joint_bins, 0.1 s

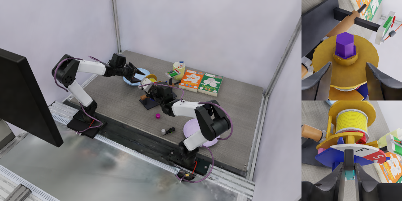R joints 61 65 31 21 11 -39, 223 -8 196, 63 74 -23, 67 -36 65, 12. L joints -16 70 36 3 11 -83, 331 137 165, 75 -43 -50, 44 -25 86, 39. Camera -623 -412 1006, 65 33 -69, 45 -89 0

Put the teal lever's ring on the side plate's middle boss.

128 128 128 128 128 128 0 128 128 128 128 128 128 116
